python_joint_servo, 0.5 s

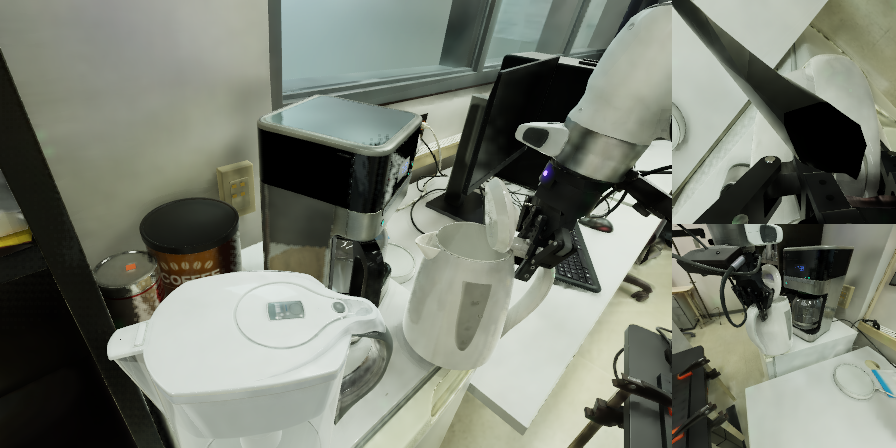R joints 10 -15 -10 -153 -1 144 -26, 432 12 324, 10 5 -99, -47 89 0, 33. Camera 430 525 650, 46 -70 -55, -80 -59 7
arm.servo_j([0.181, -0.270, -0.183, -2.672, -0.010, 2.519, -0.448])
arm.gripper.move(0.033)

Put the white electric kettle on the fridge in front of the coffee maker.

arm.servo_j([0.268, -0.170, -0.333, -2.543, 0.110, 2.488, -1.033])
arm.gripper.move(0.000)
